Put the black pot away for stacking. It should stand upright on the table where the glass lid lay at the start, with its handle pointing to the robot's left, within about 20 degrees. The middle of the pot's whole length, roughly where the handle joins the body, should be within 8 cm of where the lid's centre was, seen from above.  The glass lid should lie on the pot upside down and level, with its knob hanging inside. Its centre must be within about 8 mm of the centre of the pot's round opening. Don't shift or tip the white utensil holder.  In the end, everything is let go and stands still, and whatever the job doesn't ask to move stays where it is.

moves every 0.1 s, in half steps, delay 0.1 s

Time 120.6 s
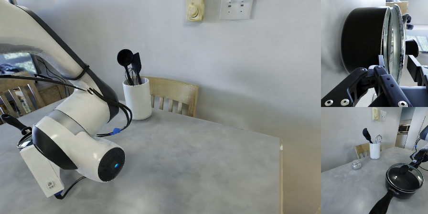C527 R404584365423524560482403516040e408464288

R498496499
hold
R502498501503500499460
R502502501502498501460
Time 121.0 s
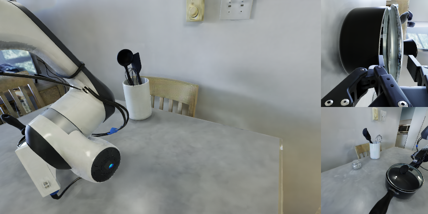C527 R403583365425525561481403516039e407463287

R500504500502498501462
R500504500502498501472
R500504500502498501481
R500504500502498501481
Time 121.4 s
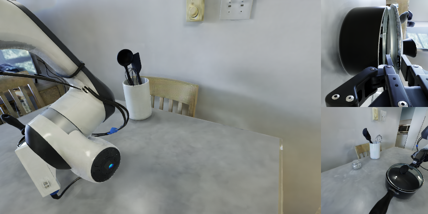C527 R403583365425525561481403516018e407463287

R500504500502498501481
hold
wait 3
R500496500
R500488500501498503490
